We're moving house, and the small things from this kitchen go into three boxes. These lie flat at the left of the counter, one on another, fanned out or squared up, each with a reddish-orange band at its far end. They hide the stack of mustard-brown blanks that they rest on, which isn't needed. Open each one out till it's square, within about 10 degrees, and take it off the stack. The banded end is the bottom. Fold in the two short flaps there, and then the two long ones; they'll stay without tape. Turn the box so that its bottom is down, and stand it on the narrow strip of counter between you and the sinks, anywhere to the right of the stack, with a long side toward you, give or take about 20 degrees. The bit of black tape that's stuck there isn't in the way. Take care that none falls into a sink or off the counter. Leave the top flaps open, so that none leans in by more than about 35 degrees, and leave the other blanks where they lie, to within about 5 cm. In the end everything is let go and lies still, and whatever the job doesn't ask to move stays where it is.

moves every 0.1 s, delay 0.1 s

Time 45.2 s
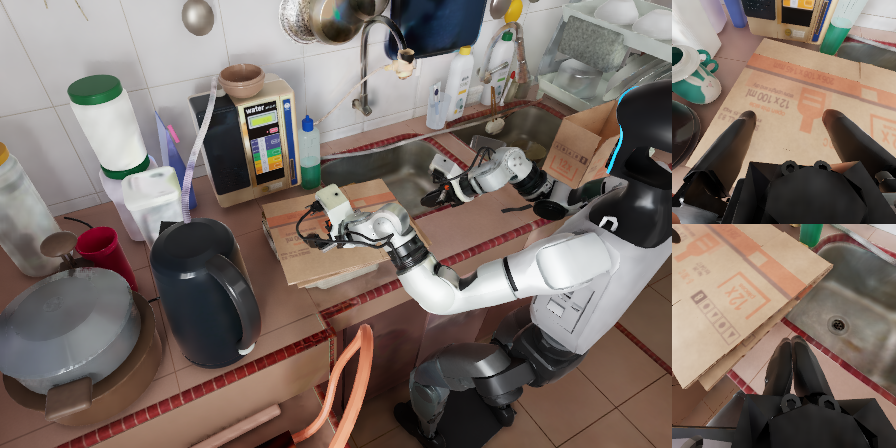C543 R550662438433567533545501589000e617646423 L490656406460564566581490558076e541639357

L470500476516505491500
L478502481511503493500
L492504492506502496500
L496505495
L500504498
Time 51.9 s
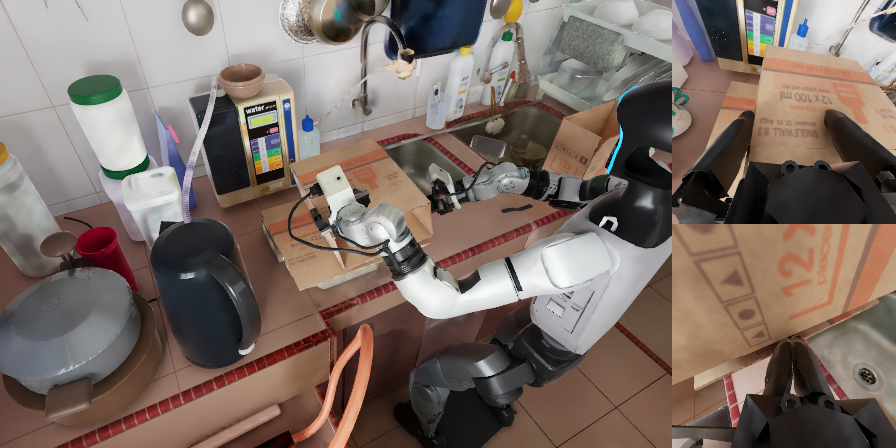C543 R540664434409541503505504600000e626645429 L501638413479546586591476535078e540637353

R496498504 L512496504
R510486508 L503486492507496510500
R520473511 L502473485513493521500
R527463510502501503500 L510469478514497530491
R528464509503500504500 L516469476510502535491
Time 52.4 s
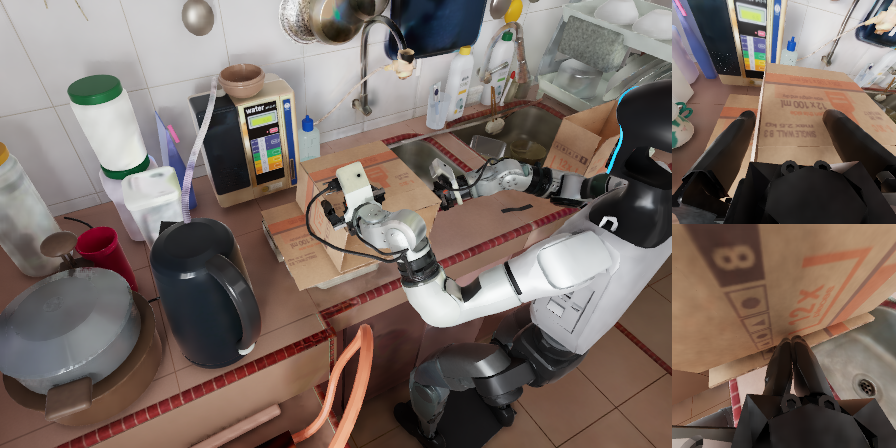C543 R543657434407537501502502600000e629643431 L505631410469531590593490536074e544643349

R527465508505499506500 L524477475505508537484
R527466508506498507500 L529481475503512538488
R527466509506498507500 L531484475501513539483e526510457
R528466510506498507500 L531484475500513539488e528508462
R532466511506498508500 L530488479499511539488
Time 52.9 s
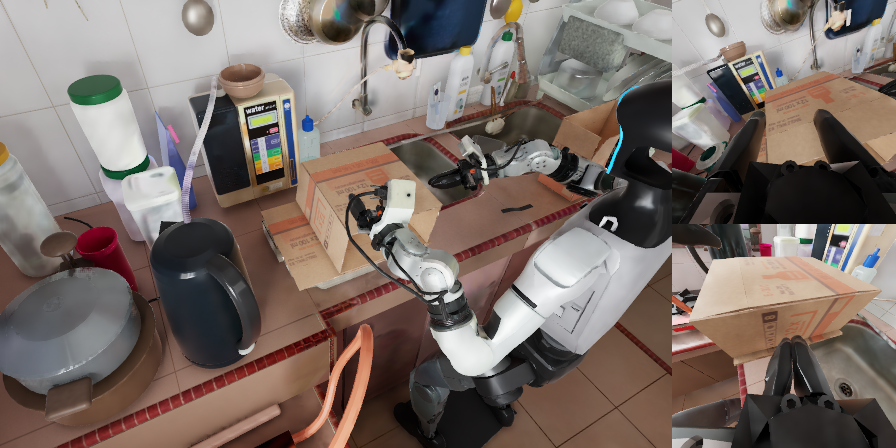C543 R554642434404528497495493600000e641639434 L517626399473514595590539520049e554650334

R537466513506498508500 L527493482499509539493
R544463515507498509500 L523503489497506540500
R548461516507498510500 L520510494495503540500
R554460518507498510500 L518518501494500540500
R557458519508497511500 L517524505493499539500
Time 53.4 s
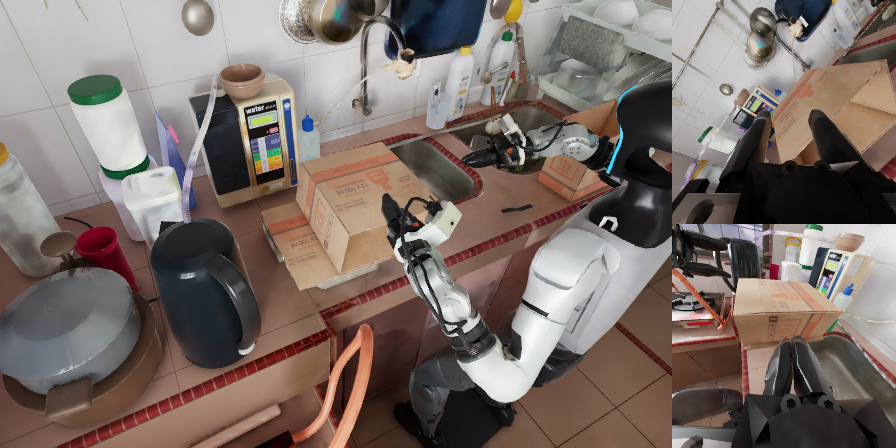C543 R573629438402519491489485598000e658633432 L528626395478503597554583510043e565654328

R559457519509498511500 L516526508493499539504
R559456520509498511500 L515528508492498538500
R548462518508499509500e522494483 L512524505494498529500
R536468516508500508500e512498489 L510520503495499521500
R520482511505502504500 L505512501497499510500
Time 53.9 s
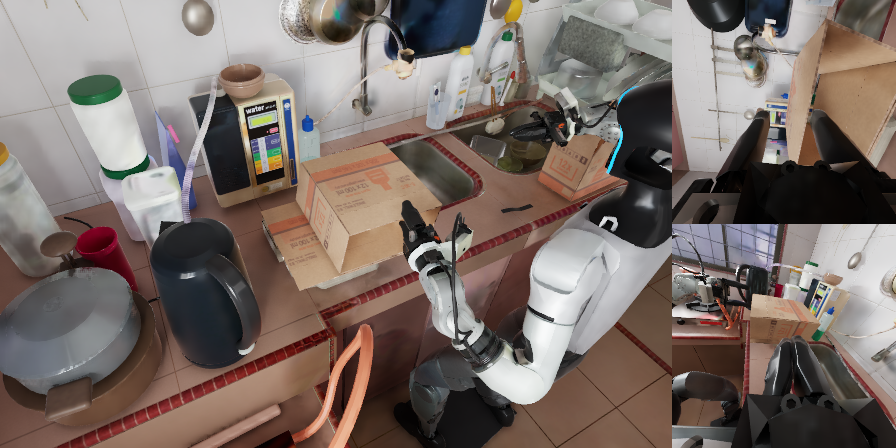C543 R594615442401506484483475595000e672629425 L534635398475498597506600503046e572658329

R511493510502504501500 L502508499498499503500
R505498508500504500500 L500505498
R504500508500504499500 L500504498
R503500508500504499500 L500504498
R503500508500504499500 L501504498
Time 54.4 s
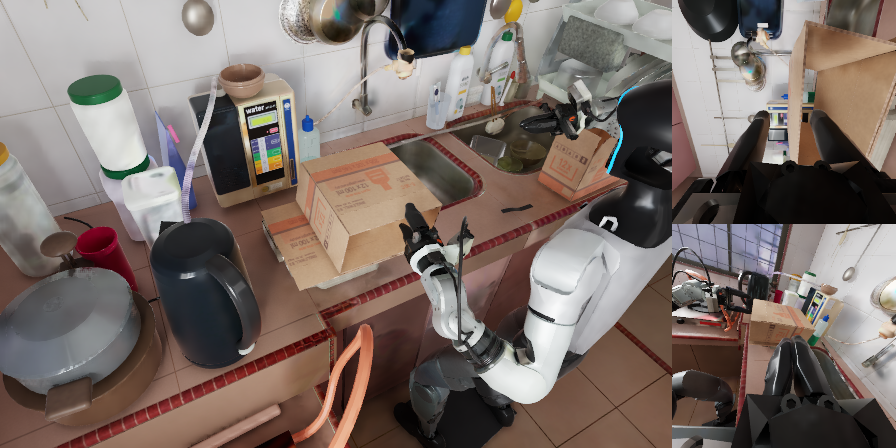C543 R596614443401505485484472595000e673629424 L535636399475499597501600501046e573659329

R502500507500503499500 L500503498
R502500505
R501501503
hold
hold
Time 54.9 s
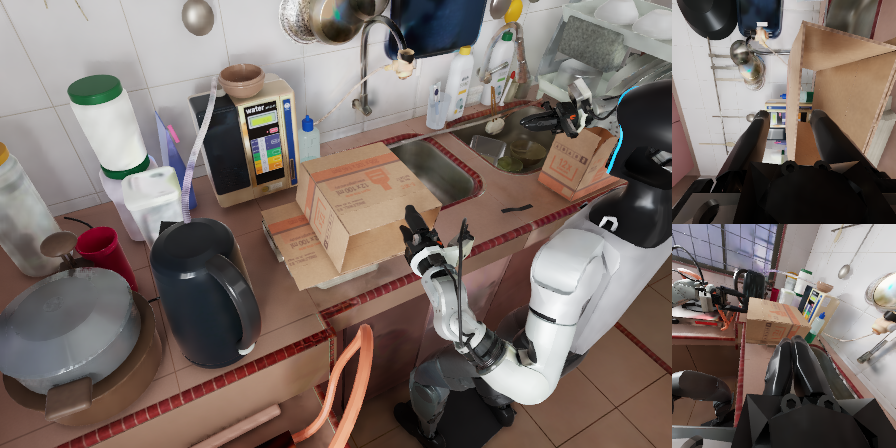C543 R597613445401506488487472595000e673629424 L535637398475499597503600501046e574659330

hold
L497501505500497500500
L493502511500495501500
L486505522498489502500
L482507530497486503500
L481505533497488502486
L483503532496492502486
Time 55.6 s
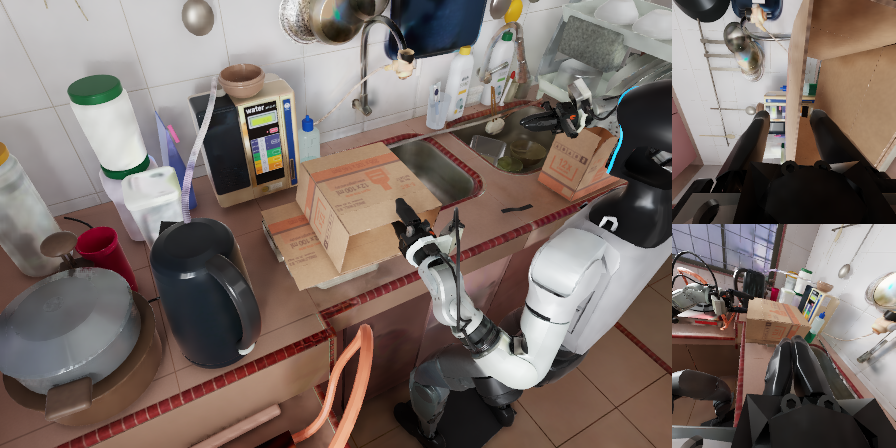C543 R597614445401506488487472595000e673629424 L529638407462498592501600502041e573662339

L485502529496496501478
L486502528497498500486
L492502519498499500481
L496502510498500500487
L500500503499500501493
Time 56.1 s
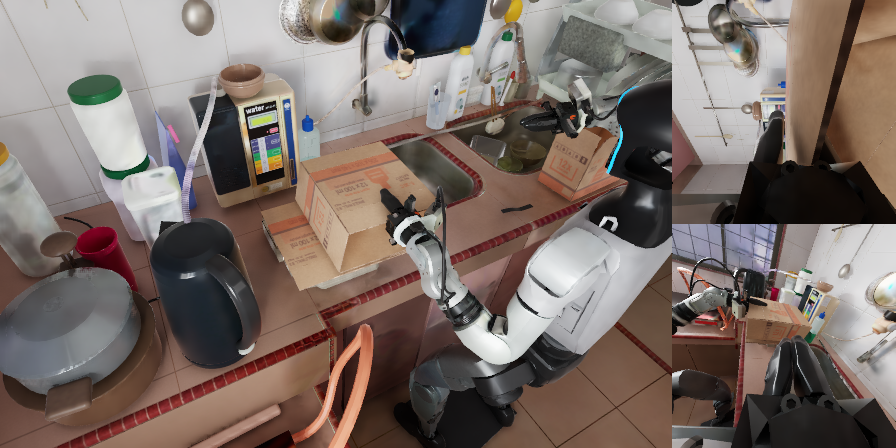C543 R597614445401506488486472595000e673629424 L524639417458501591501600499008e569663348

L501498502
L501497503
L501497503
L501497502
L500499501500500501494
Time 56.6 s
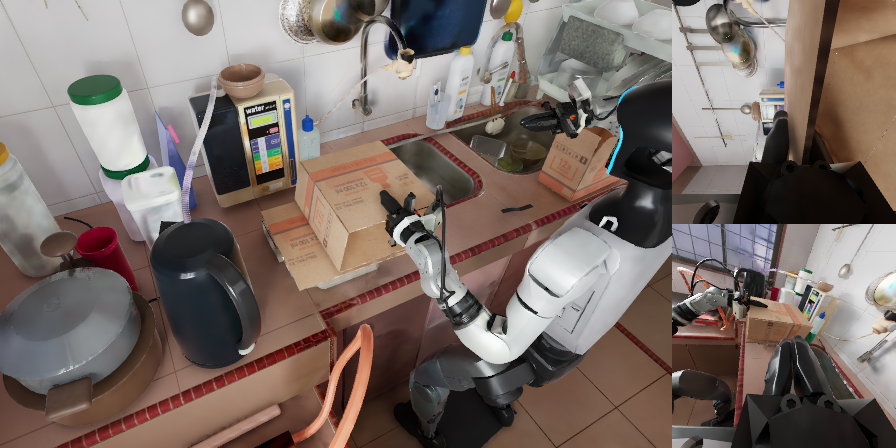C543 R597614445401506488486472595000e673629424 L524639417459501591500600499006e569663348

L500499500500500500494
hold
hold
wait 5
L501485498502501501499
L503471497503503502499
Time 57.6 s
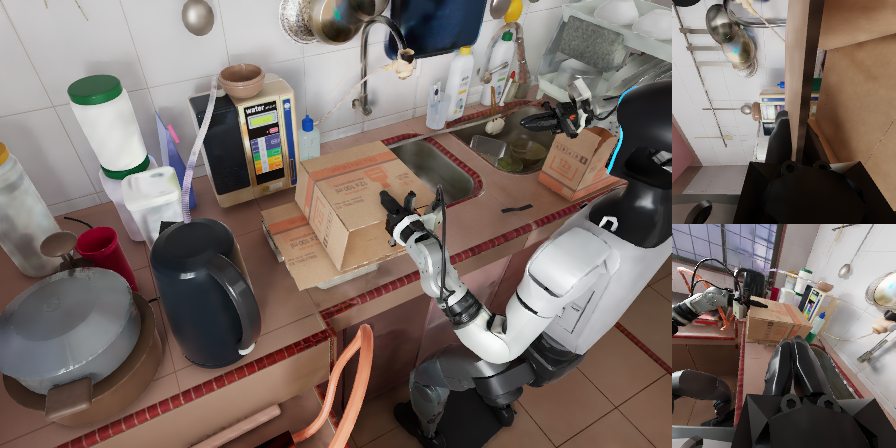C543 R597614445401506488486472595000e673629424 L524638417459502591501600498002e566662348

L513452497505511503499
L524442498505518502499
R500498496499499501500 L531445499504526500499
R500497492499498501500 L534453498504531499499
R499494483498496503500 L531468495504535498499
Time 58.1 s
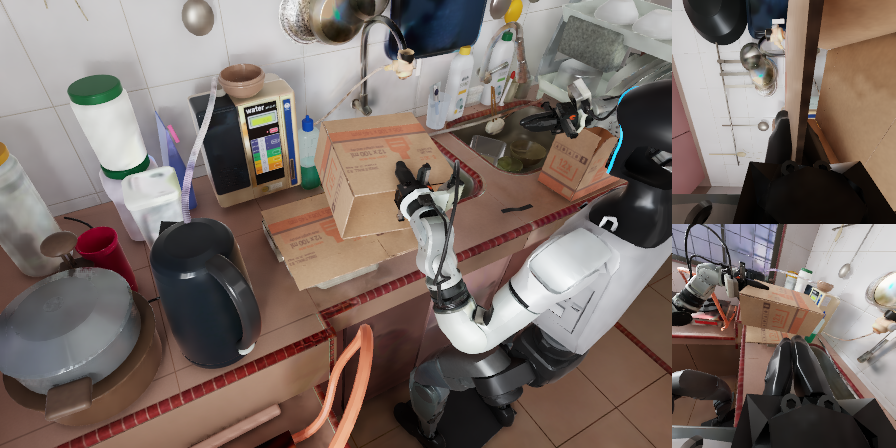C543 R597614444401506487486473595000e673629424 L534616417486496599496600504002e555655350

R499492478497494504500 L528477493504537497499
R498491475497493504500 L525482491504537497499
R499490475497493504500 L525481490504537497499
R499492480497494504500 L519486491504529497499
R500494485497495503500 L513489493503522497499
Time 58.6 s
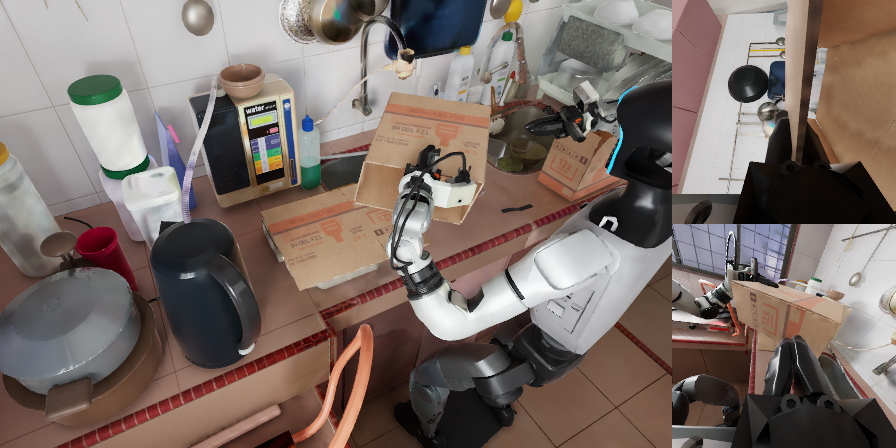C543 R596611435402502478478475594000e674629423 L546608413538493592501600507002e545646350

R500497492498497502500 L505494496502511498499
R500498496 L500496498502505499499
R500498499 L498498499
L497497499
L497496499
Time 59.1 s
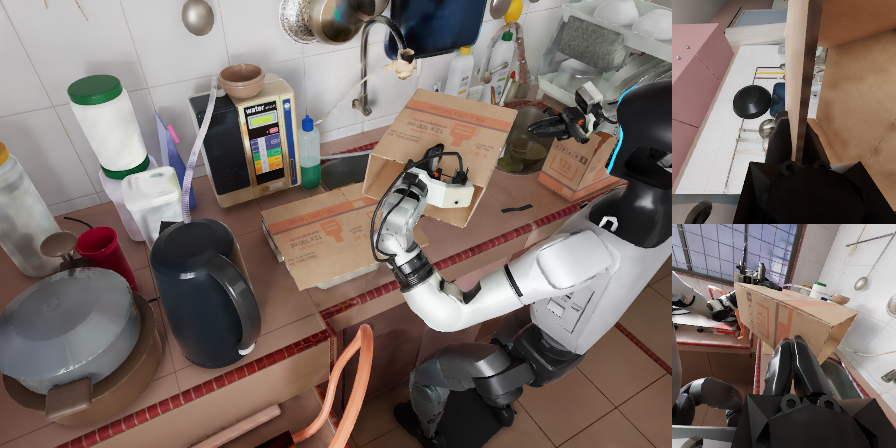C543 R596610433403501476476476594000e674630422 L548608412547492588503600508002e543643352

L497496499
L498496499
L498497499
L499498499
hold
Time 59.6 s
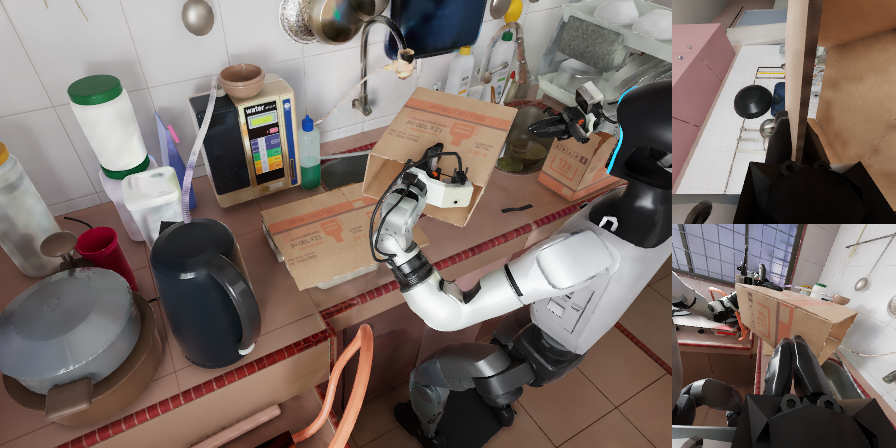C543 R596610433403500475476476594000e674630423 L547607412547490588504600509002e543643352

hold
hold
hold
R492501503 L509500500499508500499
R484503505 L517500500499516499499
R473506506 L515502500498514499499
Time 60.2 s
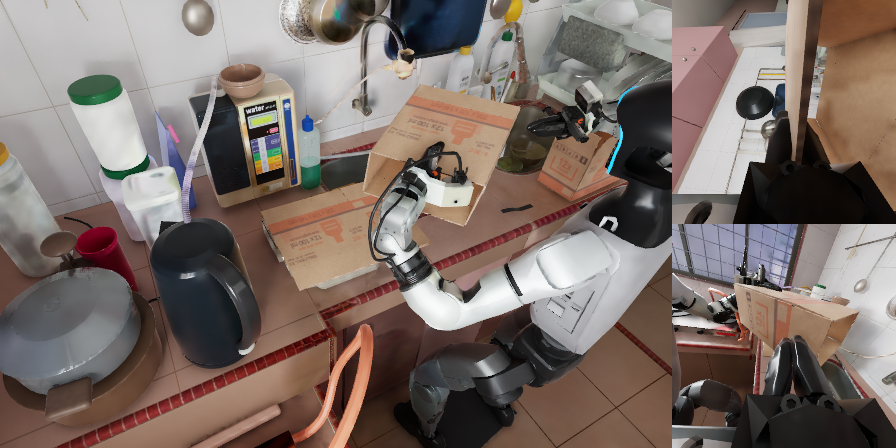C543 R595609433403499475476476594000e672630424 L548606412551490585505599510002e543643352

R466510506 L507503500498507499499
R467512499495497501500 L503502500
R472513493491493504500 L501502501
R483511493493494503500
R491506496498497501500
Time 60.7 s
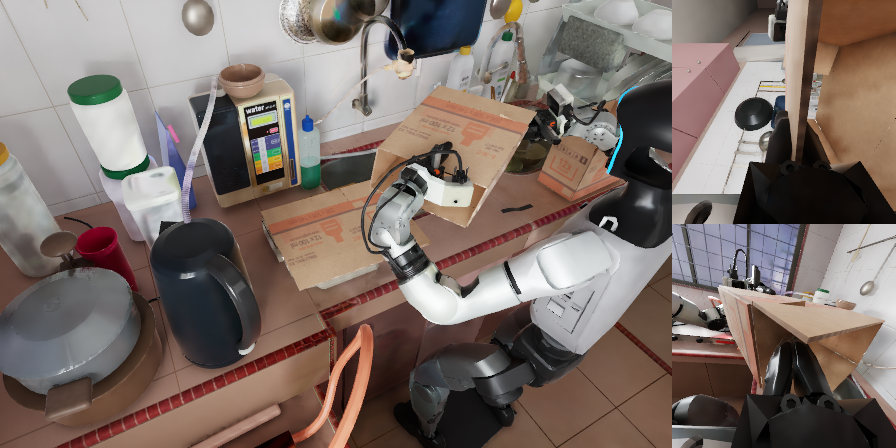C543 R582611433405492470472481594000e664632430 L551606412558490581506600508002e542642354

R506503513
R516500528
R529499534497502501500 L513498495500507501499
R537497531495504502500 L525495490499514502499
R543496524493504503500 L534495487497519503499
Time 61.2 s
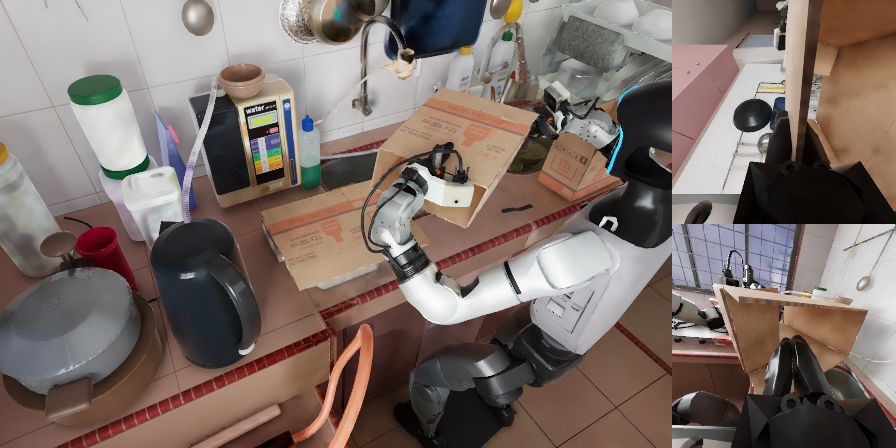C543 R587613441405492471473485595000e663633430 L553606411561491578506600507002e542641354

R543493522493504504500 L536495486496520503499e494487497
R514491534496503503500 L524498491497514502499e495489495
R484489547 L511499495498507501499
R463496557 L502499499
R460510561498501495500
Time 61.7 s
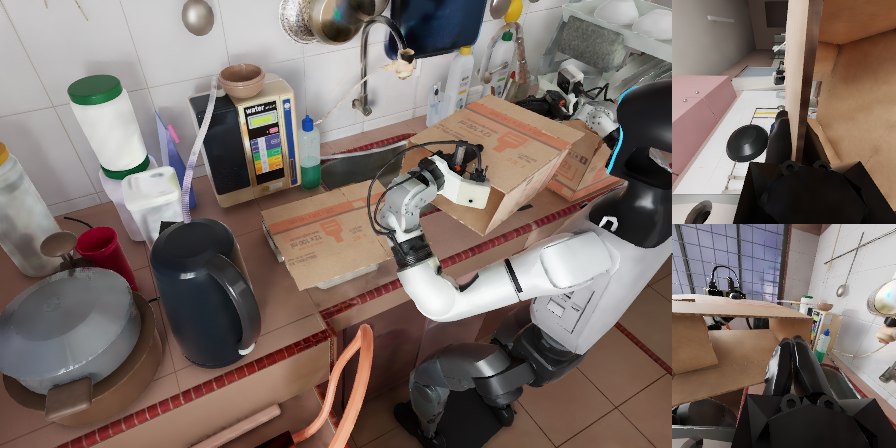C543 R592607459405483475476489597000e658629433 L564605407577496564503600503002e540638353

R458514543497499495500
R456514525496496495500
R457512493498496495500
R458508472500498496500
R491502452503498497500
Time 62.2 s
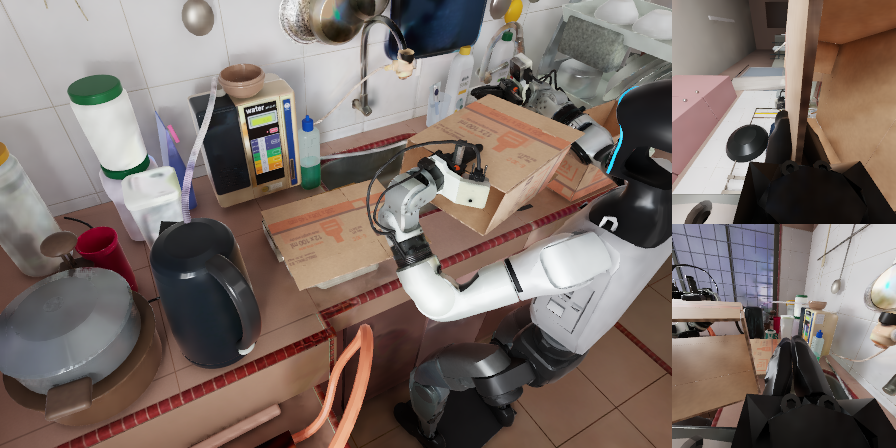C543 R574612468404485474475496597000e640625439 L563605407577496564503600502002e540637353

R518492444503497500500
R526491445504497501500 Le499497495
R514488446504496503500 Le499497495
R499492456503496504500
R494498465503498502500
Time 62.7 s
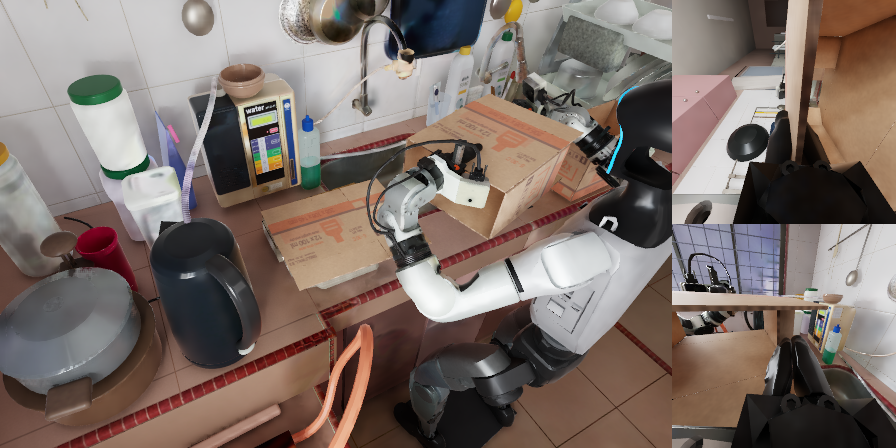C543 R579613448405487473474496596000e654634434 L563604407576496564503600503002e540636352

R493499478502498502500
R496499487
R523498506502501500500
R549499517503503499500
R553496521504504500500
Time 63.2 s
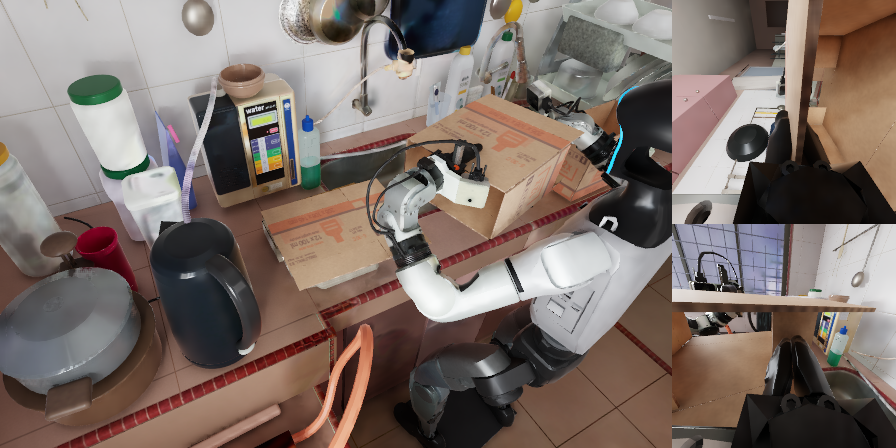C543 R584615447404489475475496597000e658635432 L563604407576496564504600503002e540637352

R543490516504503503500
R523490507503501503500
R511493502503500502500
R502495499
R501497499
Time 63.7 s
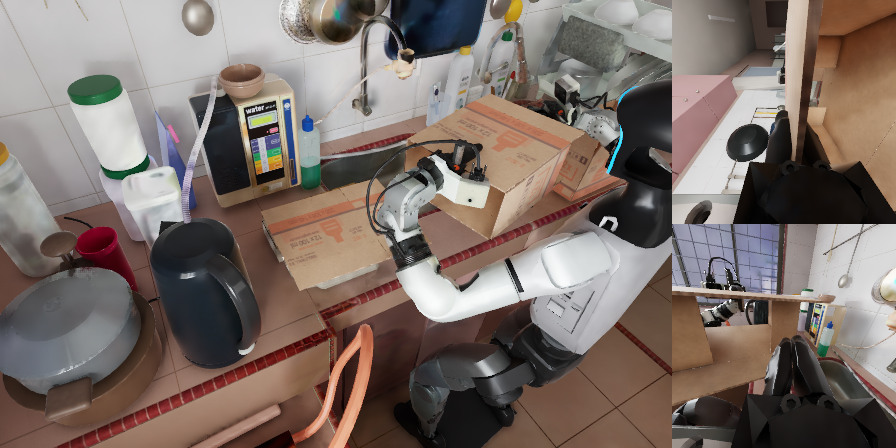C543 R595613451403487477478493597000e666633428 L563604407576496564503600503002e540637352

R500498499
R500499498
R500499498
hold
hold
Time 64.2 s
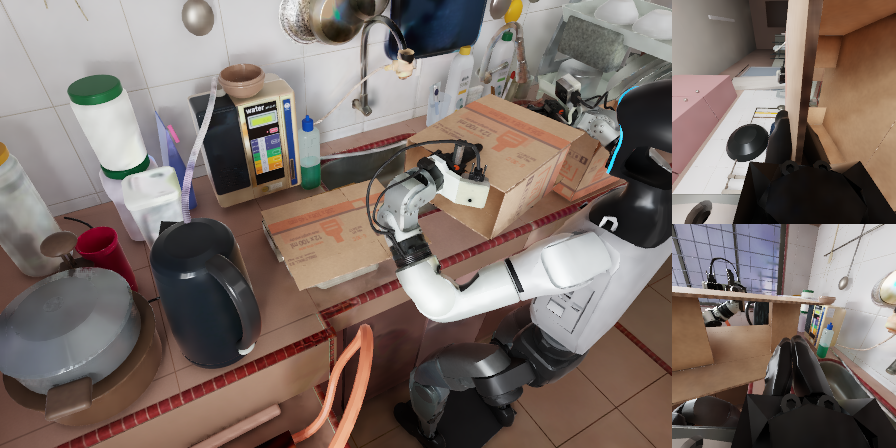C543 R595612451404487477478492597000e666633429 L563604407576496564503600503002e540637352

hold
hold
R499494502501499498500 L499502500500499500499
R498487504502497496500 L497503500500497500499
R495474510503494491500 L493506502499494502499
R493467514503492487500 L489509503499491503499
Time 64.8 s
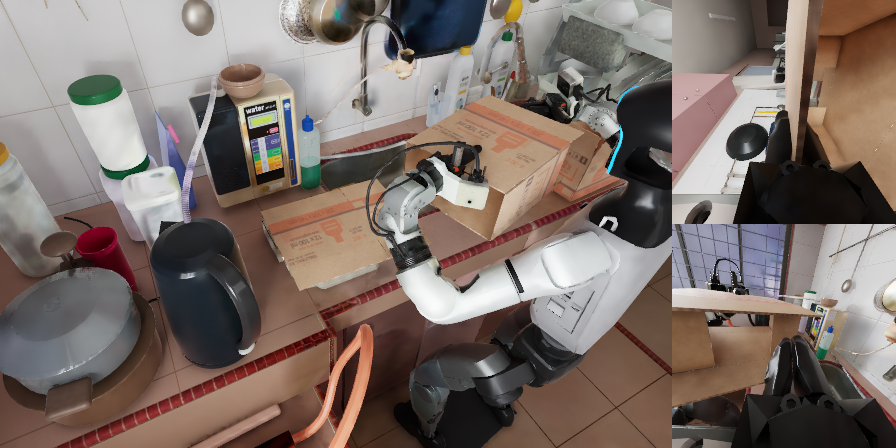C543 R594606451405491471473486595000e664629431 L562605407575496566504600502002e540637351

R480473487501495489500 L491507503499493503499
R468487458496499492500 L495503502500496502499
R474520457496499495500
R487539475
R492548491
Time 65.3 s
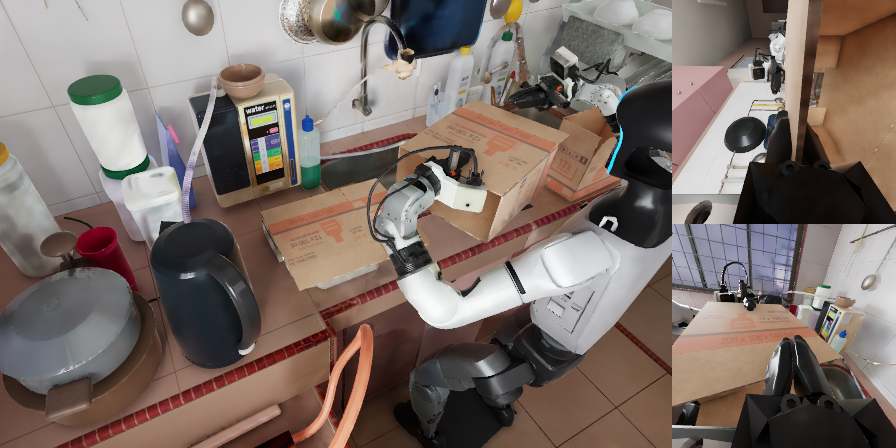C543 R586605442405502467467490594000e660623435 L560608408571498570502600501002e540638350

R489540489
R485526485
R483520483
R488510488
R494506494
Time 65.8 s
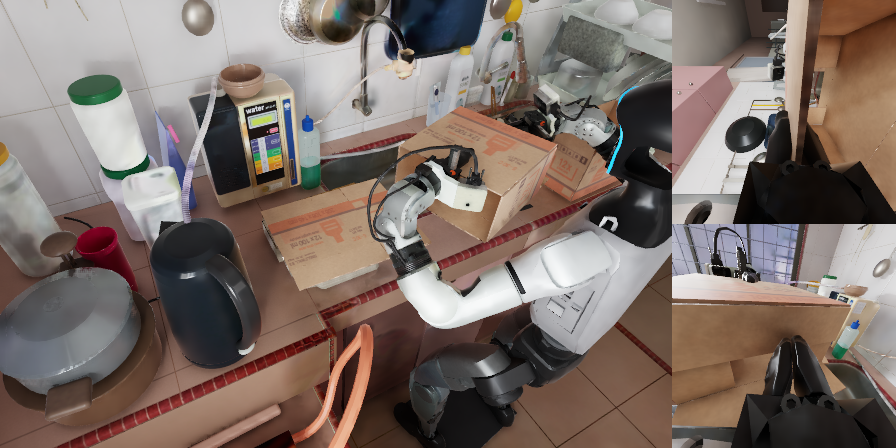C543 R580616437405501469469487594000e661632432 L560607408570498571501600501002e540637350

R510504508
R522503520
R531501532
R534498537
R541504539507500491500 L500480501507500492499
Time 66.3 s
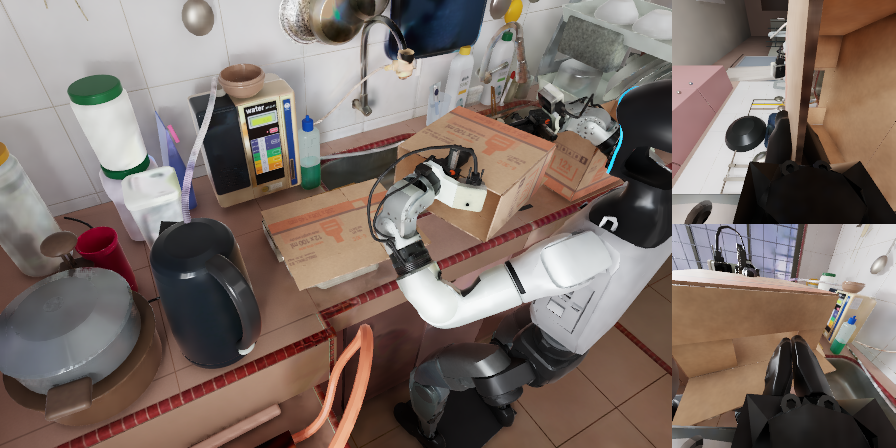C543 R589617444406501466466488593000e663631431 L560607408570498571501600501002e540638351

R548509542515500481500 L498460502515500484499
R514519509512501484500 L497466502513500486499
R476529474504501492500 L497484502506499494499
R465502461 L498498501
R476465473 L498500501
